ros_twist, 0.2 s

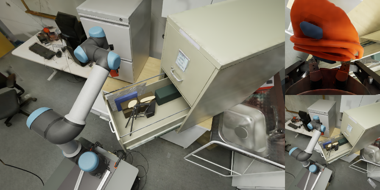R 527 91 432, 3 -8 -100, 52 -85 9, 53. Camera 43 -382 1114, 49 25 -83, 44 -90 -1

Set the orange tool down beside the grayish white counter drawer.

twist: {linear: {x: 0.032, y: 0.233, z: -0.147}, angular: {x: -0.09, y: 0.14, z: -0.13}}
gripper: {position: 0.013}
